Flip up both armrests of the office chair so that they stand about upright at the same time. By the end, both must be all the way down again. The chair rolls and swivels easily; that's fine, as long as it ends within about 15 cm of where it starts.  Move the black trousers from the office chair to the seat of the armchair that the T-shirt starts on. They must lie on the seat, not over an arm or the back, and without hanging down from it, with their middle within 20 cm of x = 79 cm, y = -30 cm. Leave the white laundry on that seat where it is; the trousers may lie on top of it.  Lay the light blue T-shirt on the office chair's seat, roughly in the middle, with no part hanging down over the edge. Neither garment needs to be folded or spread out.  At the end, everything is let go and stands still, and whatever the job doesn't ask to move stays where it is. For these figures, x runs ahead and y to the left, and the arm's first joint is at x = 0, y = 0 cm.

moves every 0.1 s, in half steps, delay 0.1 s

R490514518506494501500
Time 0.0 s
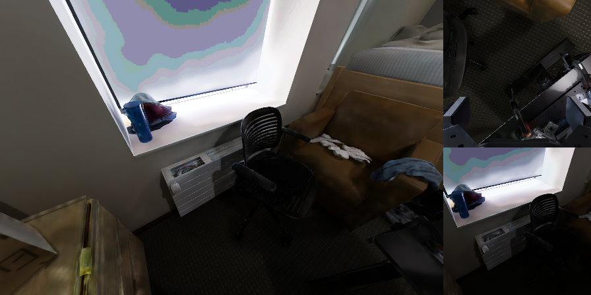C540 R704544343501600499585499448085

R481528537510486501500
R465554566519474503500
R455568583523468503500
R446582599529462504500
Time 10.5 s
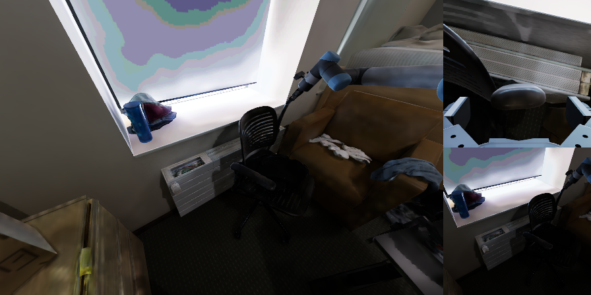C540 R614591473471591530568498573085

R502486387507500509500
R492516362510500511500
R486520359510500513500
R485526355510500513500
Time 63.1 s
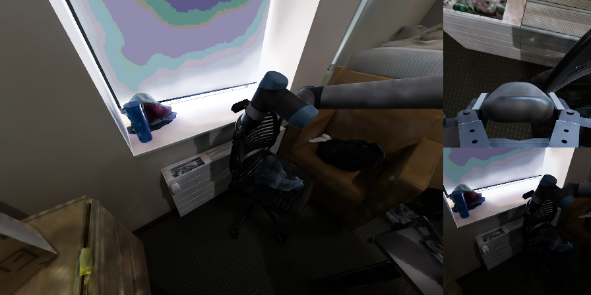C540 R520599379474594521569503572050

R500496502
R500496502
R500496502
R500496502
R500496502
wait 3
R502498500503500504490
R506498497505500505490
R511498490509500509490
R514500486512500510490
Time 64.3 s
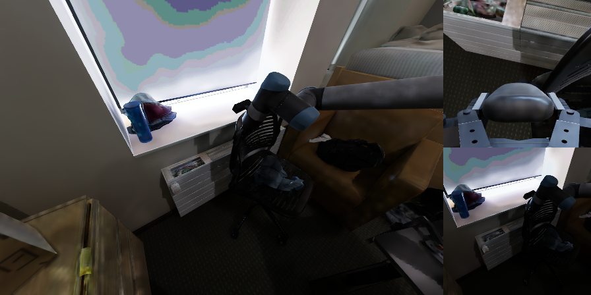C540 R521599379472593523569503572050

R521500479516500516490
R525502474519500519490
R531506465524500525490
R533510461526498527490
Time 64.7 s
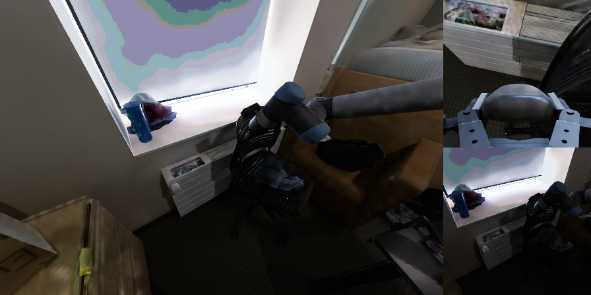C540 R525601376463587532569503572050

R544520451524498525490
R549530445521498521490
R554544440512500510490
R556556439502498502490
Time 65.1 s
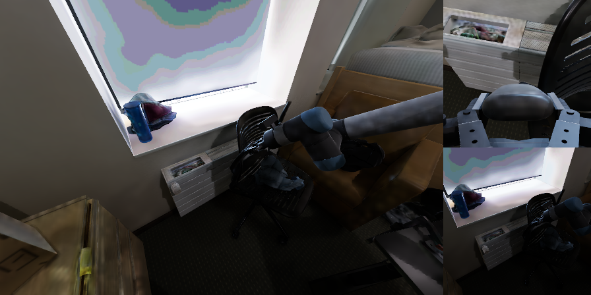C540 R533604369450575544568502573050

R552570442497498494490
R550582442495498495490
R543592449497498492490
R542600452495498491490
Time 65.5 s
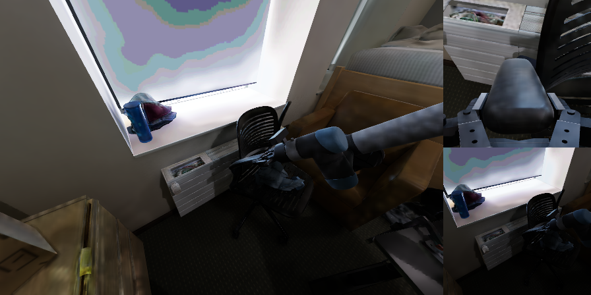C540 R542614360450574544568502573050

R532602459495498491490
R529598463495498493490
R520590471495498493490
R518582473495498491490
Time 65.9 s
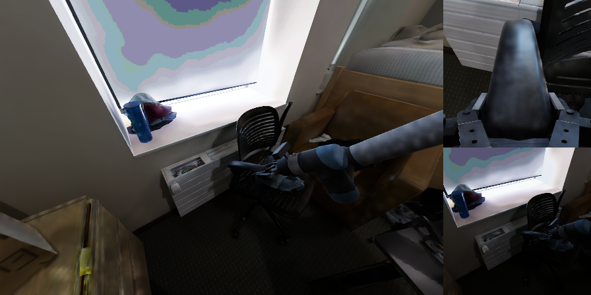C540 R547627355452576543568501574050

R513568478495498491490
R511556480495498493490
R506540485495498495490
R504530487
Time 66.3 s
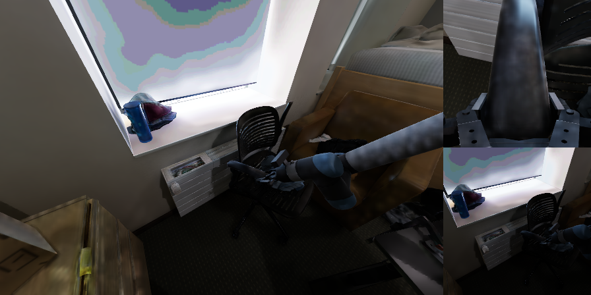C540 R549635354454578542567500574050

R504522487
R504520487
R504520487
R502520488
R502520488
R502520488
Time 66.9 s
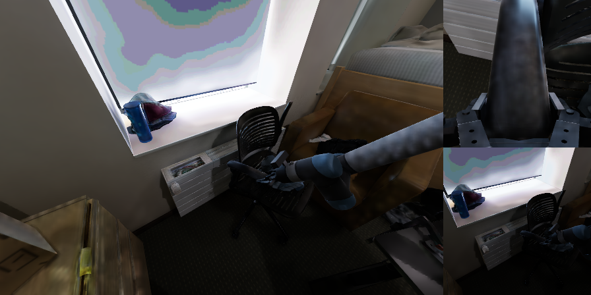C540 R549636354454579541567500574050

R503514490
R503512490
R503512490
R501512492
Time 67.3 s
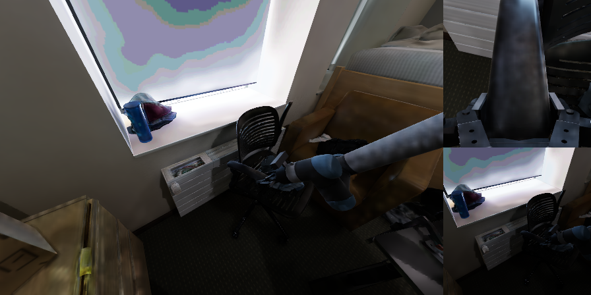C540 R549637353455579541567500574050

R501516492
R501518492
R499518494
R499518494
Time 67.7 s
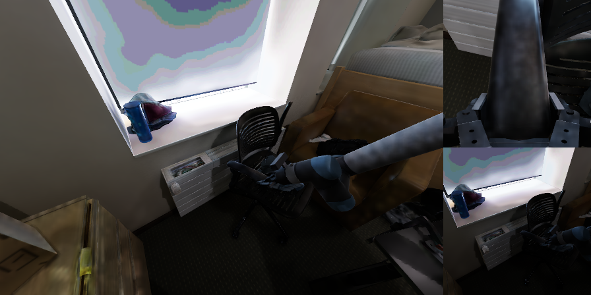C540 R549639353455579541567500574050

R499518494
R499516494
R499516494
R499516494
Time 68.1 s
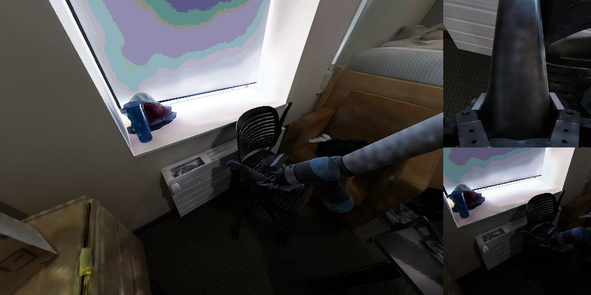C540 R549640353455579541567500574050

R499516494
R499516494
R499516494
R499516494
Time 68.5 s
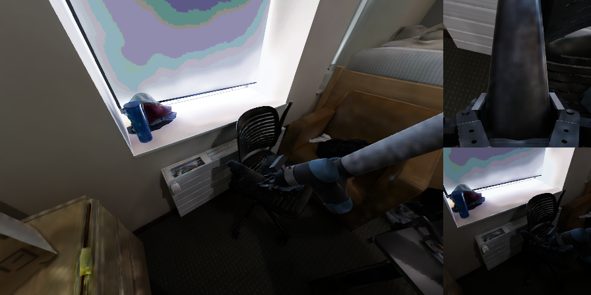C540 R550642353455579541567500574050

R499516494
R499516494
R499516494
R499518494
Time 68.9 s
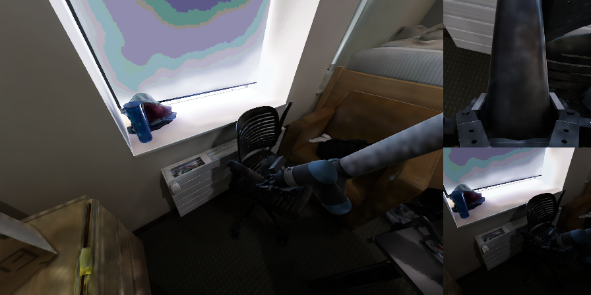C540 R550644353455579541567500574050

R499518496
R497516496
R497516494
R499516494
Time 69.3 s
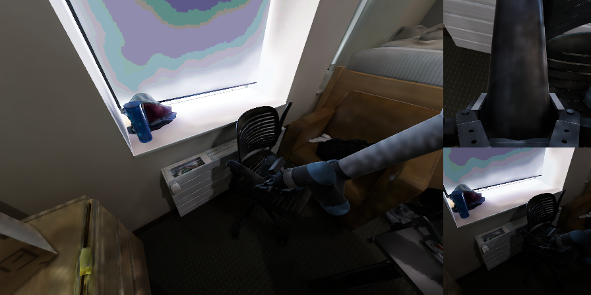C540 R549646353455579541567500574050

R501518494
R503522493
R503526493
R500500500500500500490
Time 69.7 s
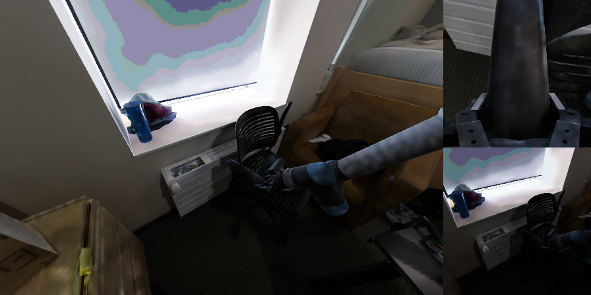C540 R549646353454579541567500574050

R500500500
hold
R502508498
R502506498
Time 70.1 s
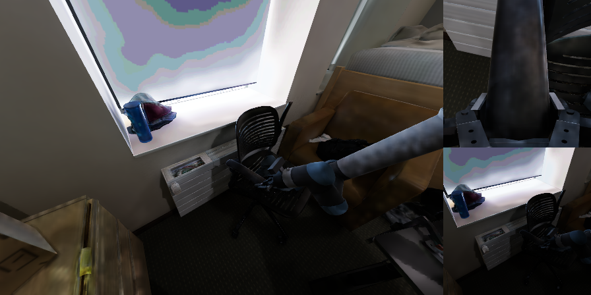C540 R548645354454578542567500574050

R502506498
R502506498500500500516
R502506498500500500516
R502506498500500500516
R502504498500500498509
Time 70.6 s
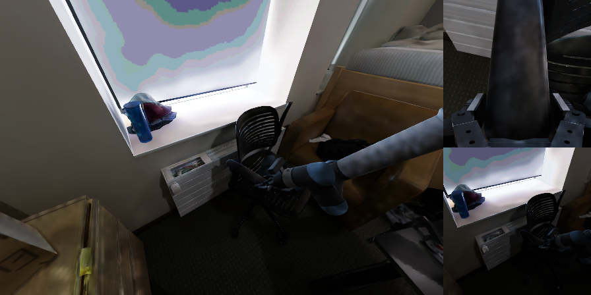C540 R548645354454578542567500574061

hold
hold
hold
hold
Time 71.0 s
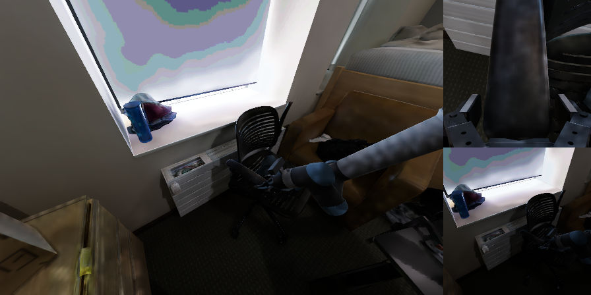C540 R549646353454579542567500574066

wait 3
R500474500500500500519
R500446500500500500519
R505412505500500502518
R510396511502500502506
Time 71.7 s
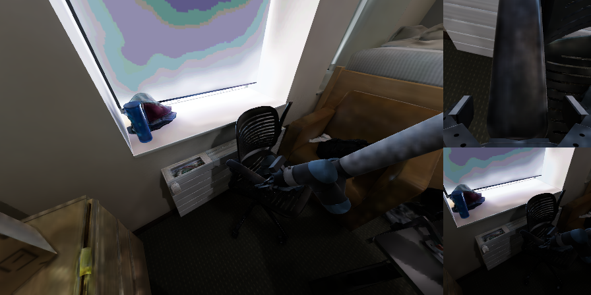C540 R549641353454579541567500574082

R531392530505500505500
R549396545505500505500
R579406569507502509500
R593412582510502511500
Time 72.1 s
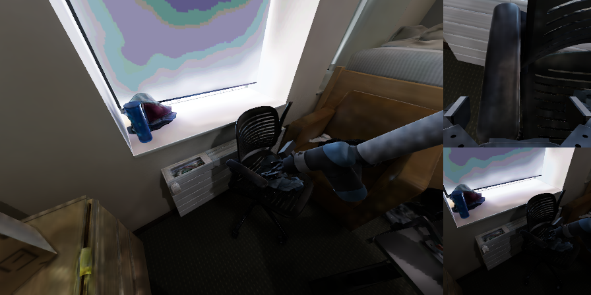C540 R555623359452577543567500574084

R604418592512502512500
R604418594512502512500
R603424596510502511500
R601428599509502509500
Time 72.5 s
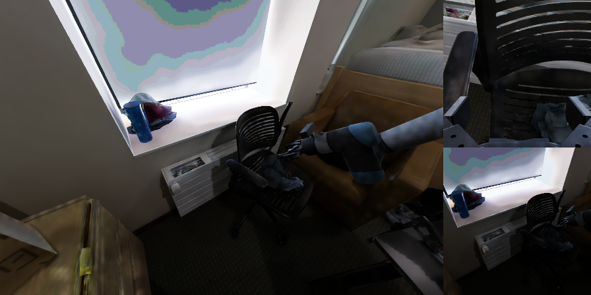C540 R573609374448570548568500573084

R600436605507502505500
R598442607505502503500
R595452616
R594458620
